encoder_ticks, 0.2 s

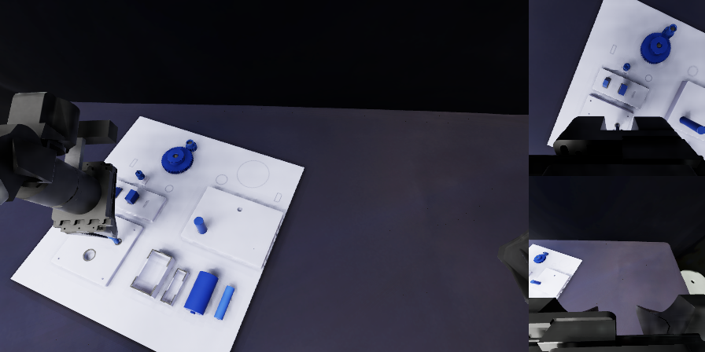R joints 1 72 72 -43 0 0, 332 -245 233, 74 2 -68, 2 -100 0, 73. L joints 5 117 91 -48 0 0, 407 285 51, 26 2 -97, 8 -100 0, 9. Camera 225 9 538, 53 5 -85, 5 -100 -3
2060,2867,2868,1562,2047,2044,73,2103,3385,3083,1496,2052,2052,9

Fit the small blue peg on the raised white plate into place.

2060,2867,2868,1562,2047,2044,73,2104,3385,3073,1505,2050,2052,0
